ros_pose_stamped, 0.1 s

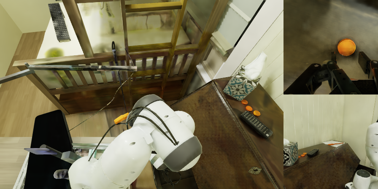R 327 216 -85, 7 4 -100, -51 86 0, 44. Camera 154 9 950, 0 56 -83, 100 0 0
pose: {position: {x: 0.3274, y: 0.2158, z: -0.0855}, orientation: {x: -0.266, y: 0.963, z: 0.009, w: 0.039}}
gripper: {position: 0.0435}

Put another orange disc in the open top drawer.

pose: {position: {x: 0.3338, y: 0.2176, z: -0.0115}, orientation: {x: -0.264, y: 0.964, z: 0.011, w: 0.041}}
gripper: {position: 0.0441}
